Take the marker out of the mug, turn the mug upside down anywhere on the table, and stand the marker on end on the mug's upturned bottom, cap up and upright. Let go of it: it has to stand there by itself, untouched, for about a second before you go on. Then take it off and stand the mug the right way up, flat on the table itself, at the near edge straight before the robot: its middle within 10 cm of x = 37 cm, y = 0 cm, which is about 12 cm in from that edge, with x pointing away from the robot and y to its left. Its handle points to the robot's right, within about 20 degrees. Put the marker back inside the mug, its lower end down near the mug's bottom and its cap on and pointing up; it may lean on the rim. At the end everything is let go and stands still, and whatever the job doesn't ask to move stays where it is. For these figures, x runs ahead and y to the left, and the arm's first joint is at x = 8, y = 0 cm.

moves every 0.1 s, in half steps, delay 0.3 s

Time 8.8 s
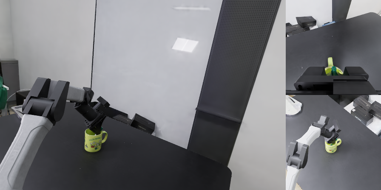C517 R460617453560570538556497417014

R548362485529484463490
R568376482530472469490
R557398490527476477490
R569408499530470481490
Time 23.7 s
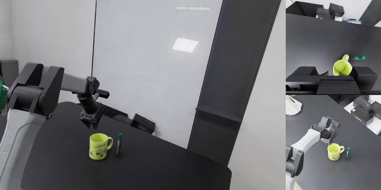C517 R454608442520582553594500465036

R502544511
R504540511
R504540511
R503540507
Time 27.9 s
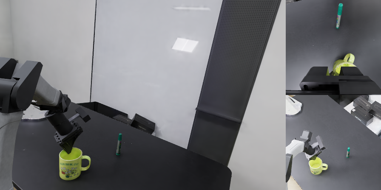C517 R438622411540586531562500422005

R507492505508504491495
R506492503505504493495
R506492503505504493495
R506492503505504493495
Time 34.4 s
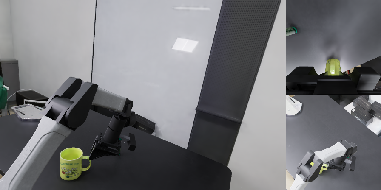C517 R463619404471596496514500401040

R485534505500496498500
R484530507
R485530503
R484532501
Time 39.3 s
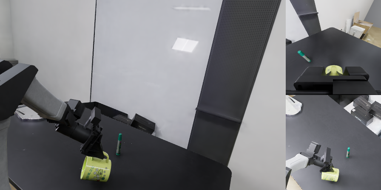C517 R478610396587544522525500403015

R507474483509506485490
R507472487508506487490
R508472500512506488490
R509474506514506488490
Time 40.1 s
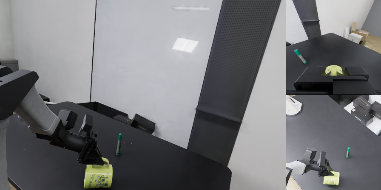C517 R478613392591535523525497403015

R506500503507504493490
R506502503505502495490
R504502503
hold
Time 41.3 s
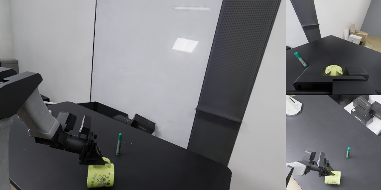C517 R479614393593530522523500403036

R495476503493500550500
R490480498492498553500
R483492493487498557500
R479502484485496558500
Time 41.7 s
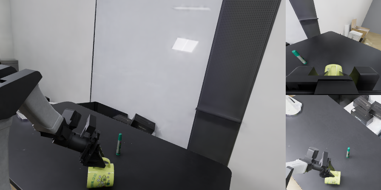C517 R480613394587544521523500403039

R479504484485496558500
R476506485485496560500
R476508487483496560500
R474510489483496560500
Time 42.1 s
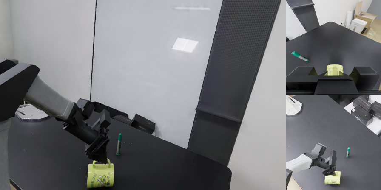C517 R480611394574565518523502403039

R472508487483496560500
R470504486485496560500
R470500486485496558500
R470498486485496558500
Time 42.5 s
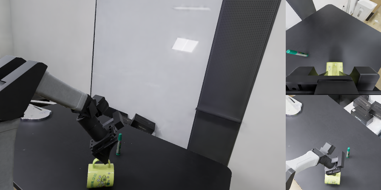C517 R480613394554583514522501402039

R470496486485496558500
R472498487485496558500
R472498485487496559500
R472498485487496559500
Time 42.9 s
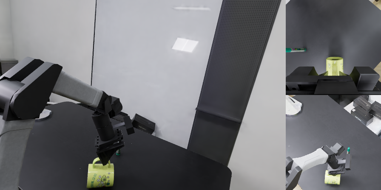C517 R479614394530595508522501402039

R470498484487496559500
R472496487487496557500
R472496489489496557500
R476490489492496543500
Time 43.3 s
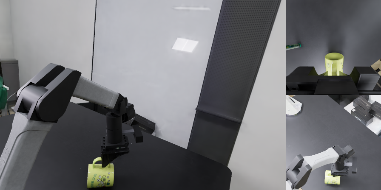C517 R478617393505600501522500402039

R479484490497498528500
R481478490499498516500
R487478495500500510500
R494482499
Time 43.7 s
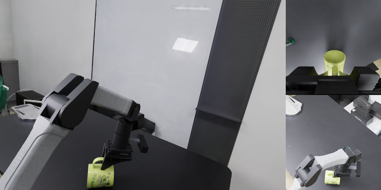C517 R476619393484599496523500403039

R498484502
R500486502
R502492500
R502496498
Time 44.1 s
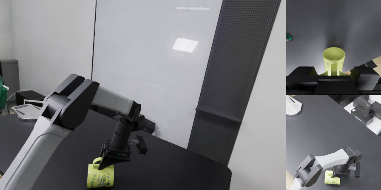C517 R475618392481598496523500403039

hold
hold
hold
hold
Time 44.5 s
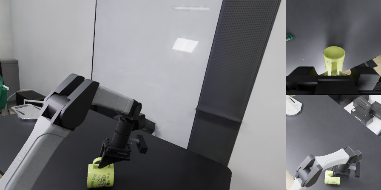C517 R475617392479598496523501403039

hold
R502500502500500498462
R502500502500500498462
R506476501505498483477
R510450500508498467486
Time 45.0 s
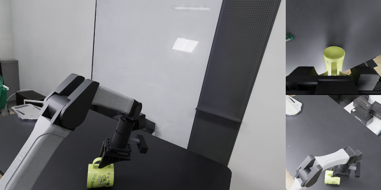C517 R475617392480598496523501403024

R518446501511498453486
R524444504515498444486
R527456509517500442490
R530470512517502442490
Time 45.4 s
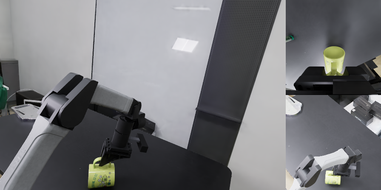C517 R476614391488599497524500403014

R538480515517504442490
R545478521520506439490
R550472526524506437490
R551464530527506434490
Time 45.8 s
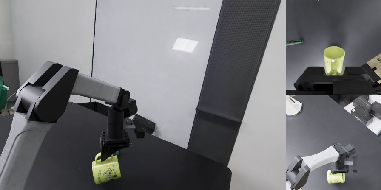C517 R478610391512599503526500403014

R551462530529506434490
R549460532531506433490
R545462529531506433490
R543460529533506431490
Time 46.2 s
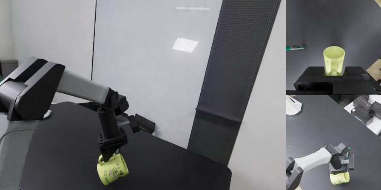C517 R481611392535593509527500404014

R545458531535506431490
R546452535538506430490
R546448537540508428490
R546442537542508429490
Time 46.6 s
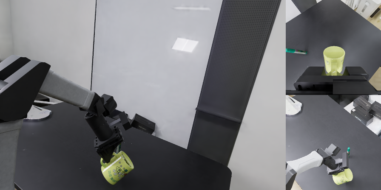C517 R482612392556581517528500404014

R544438537546508429490
R544432535548510430490
R540424534552512430490
R536416533556512431490
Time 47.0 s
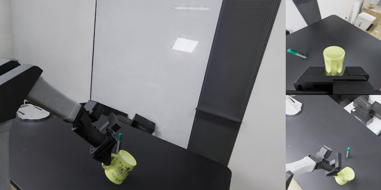C517 R484615394573564525532501405014

R533406531559514434490
R530404526563514437490
R521440510546514450490
R511472496532512461490
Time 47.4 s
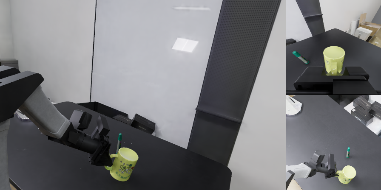C517 R486615395586539534535505406014

R506486491521512473490
R501498484512508482490
R499498484508508487490
R495500481508506491490
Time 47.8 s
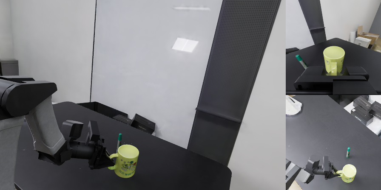C517 R487618395591523535535504407014

R495504483505506493490
R495502483505506495490
R498490489507508493490
R501486496512508492490
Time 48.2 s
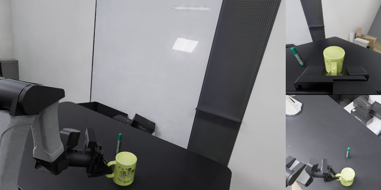C517 R486624392591524535536498407014

R502488498514508492490
R502492498516508493490
R504486501516508491490
R502490498514506492490
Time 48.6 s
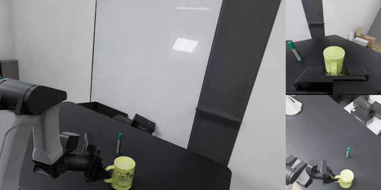C517 R486628391591525534536495407014

R500494498511506494490
R498498498509504496490
R498496498507504495490
R499496496507504497490
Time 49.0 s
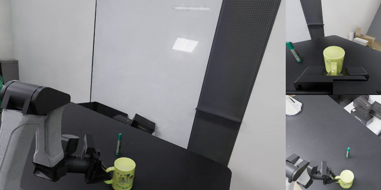C517 R486629391592522533535498406014

R497494495505502497490
R497494495
R497494495
R497494495
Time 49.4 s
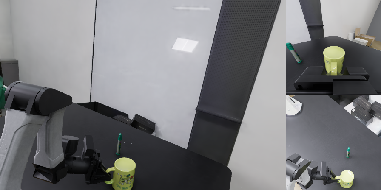C517 R486629391592521533534499406014

R497494495
R497494495
R501494496
R502494498
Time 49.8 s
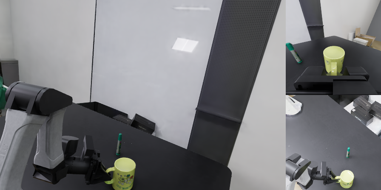C517 R486629391592521533534500406014

R502494498
R502494498
R502494500
R502494502
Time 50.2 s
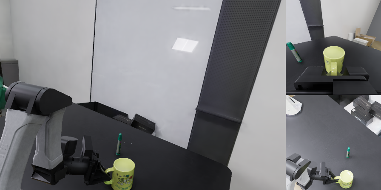C517 R486629391592521533534499406014

R502494502
R501494504
R501494504
R501496504
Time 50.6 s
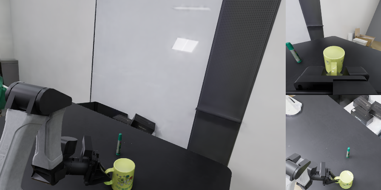C517 R486629390592520533533499406014

R501496504
R501496504502500500528
R501496504502500500529
R482476497502500500527
R459462488496498501505
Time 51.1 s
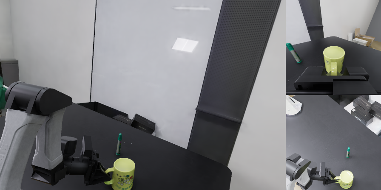C517 R486629390593520532533500406015

R445450492491494506500
R441458491482490511500
R465492512470484519500
R485522536461478521500
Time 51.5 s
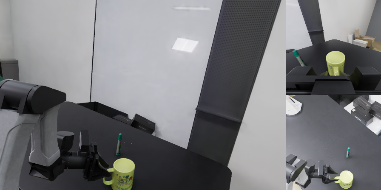C517 R482617393593514535534509406042

R497540558457472524500
R498546563456466526500
R498548567456464528500
R493552568456462528500
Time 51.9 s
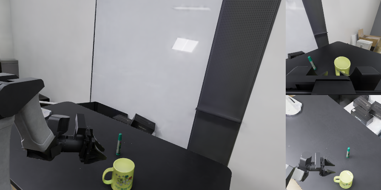C517 R479608401589518541540510409042

R491556568454460530500
R488558565454458530500
R487558557456460528500
R484564532461468525500
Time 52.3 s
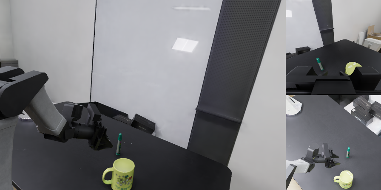C517 R481604416581528551551507414042

R482566519461472523500
R483566513461474521500
R487560516465476522500
R490554512468480520500
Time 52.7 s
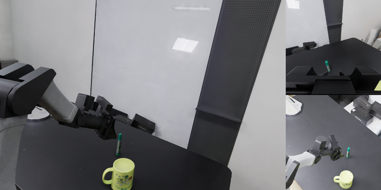C517 R482604427572538559561505421042

R489552504470482519500
R488556498470484517500
R487558493473484515500
R489558494473486515500
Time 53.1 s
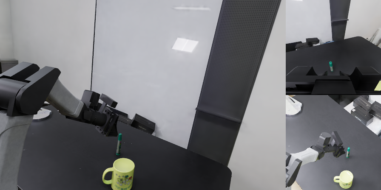C517 R482603433566544561567504426042

R489554494475486516500
R491550494475488516500
R490550490477490514500
R491552484477492512500
